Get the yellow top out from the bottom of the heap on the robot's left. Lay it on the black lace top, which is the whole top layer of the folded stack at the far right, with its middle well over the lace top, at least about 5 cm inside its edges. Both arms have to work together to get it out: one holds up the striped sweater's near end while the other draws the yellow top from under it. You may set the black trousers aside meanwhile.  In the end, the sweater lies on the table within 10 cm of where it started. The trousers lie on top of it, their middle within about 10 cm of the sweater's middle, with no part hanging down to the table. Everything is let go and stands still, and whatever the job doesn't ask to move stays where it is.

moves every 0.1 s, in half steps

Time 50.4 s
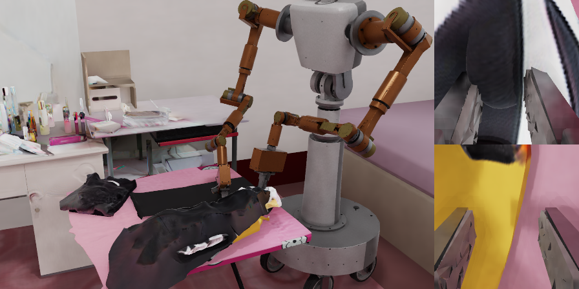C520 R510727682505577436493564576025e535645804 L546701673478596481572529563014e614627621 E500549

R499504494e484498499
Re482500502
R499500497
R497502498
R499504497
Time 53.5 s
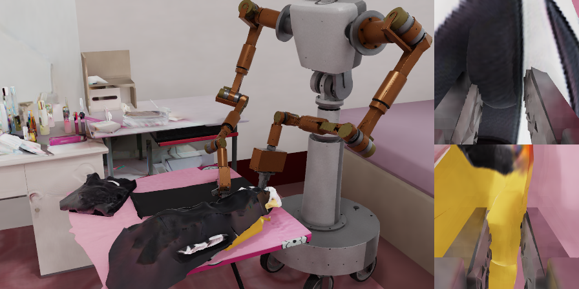C520 R510727678505576435495565576009e530644802 L546701674478596481572529562014e614627621 E500549

hold
hold
hold
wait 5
R501498503
R500498507
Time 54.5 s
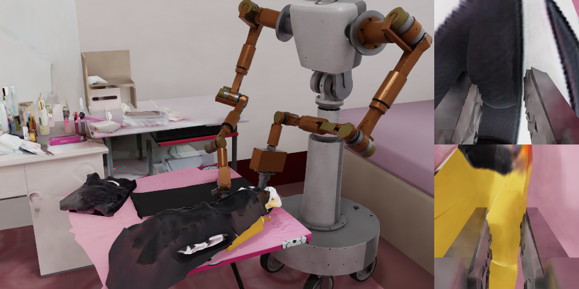C520 R510727678505576435495565576009e530644802 L546701674478596481572529562014e614627621 E500549

R500498514
R503496521499498502491
R506494531
R506494538
R509494550498500499492
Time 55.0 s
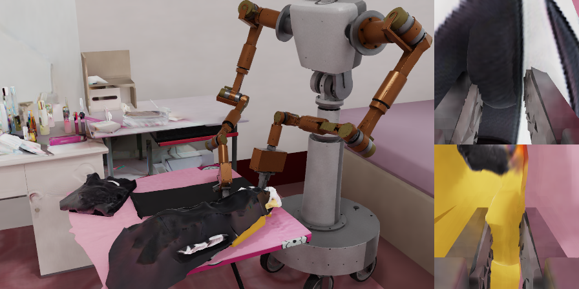C520 R512725685505575434493566575008e532646811 L546701674478596481572529562014e614627621 E500549

R512492557
R519492564498502499492
R524490565497504501492
R530490569
R536488568498504499492
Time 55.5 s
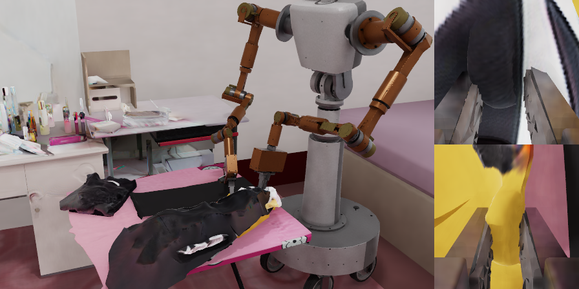C520 R519722701504574433493567574008e539647829 L546701673478596481572529563014e614627621 E500549

R541486567497506498492
R544484564497508498492
R551482564498510499492
R556478560500512500492
R558472554501516498492
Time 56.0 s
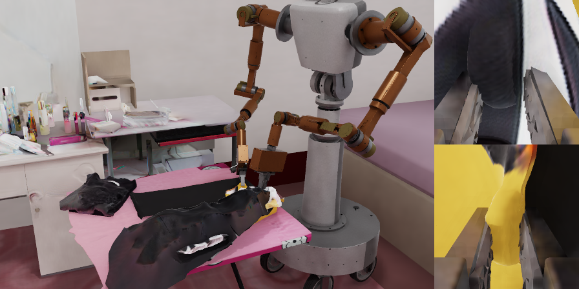C520 R531717717499573432499568573008e557644846 L546701673478596481572529563014e614627621 E500549

R560468551502518497492
R564462544504520498492
R567458541504524498492
R568450535505528496492
R565448533508528496492
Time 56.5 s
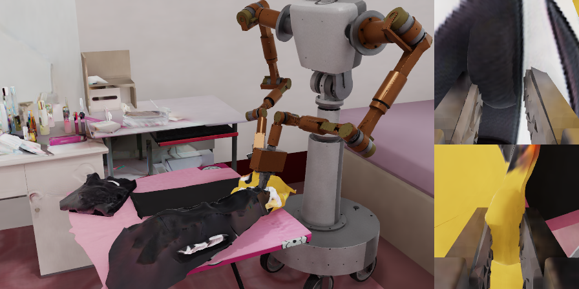C520 R548706728487576436515565574008e591633850 L546701673478596481572529563014e614627621 E500549

R560442529508532496492e631422486
R557440527508536496492e626412480
R543436525508536496492
R536434525509538494492
R516430523508540496492e503496514
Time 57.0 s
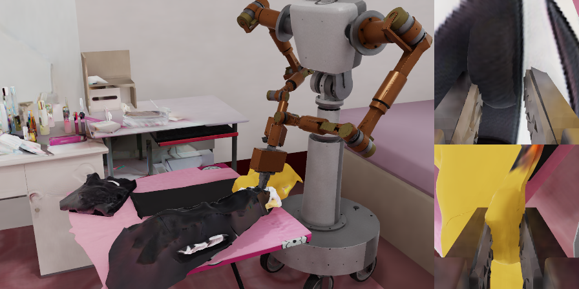C520 R560690735471582450543557569008e615617847 L546701673478596481572529563014e614627621 E500549

R500428522508542496492e484518506
R478430521508544496492
R469434520507546493492
R453432516505544496492e441560459
R442434514502542501492e427568450
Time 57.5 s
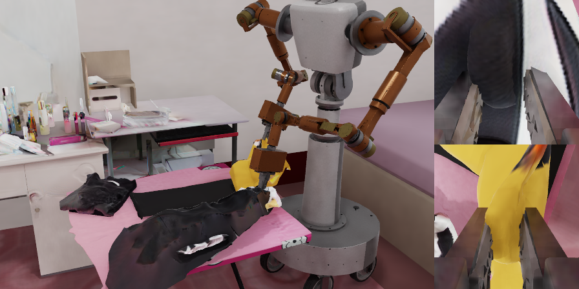C520 R553672741459586471571550550008e606626841 L546701673478596481572529563014e614627621 E500549

R431436509499538504492
R423440506498536506492
R417444504495534511492e435544443
R412448500494528515492e433540449
R406454499495524518492
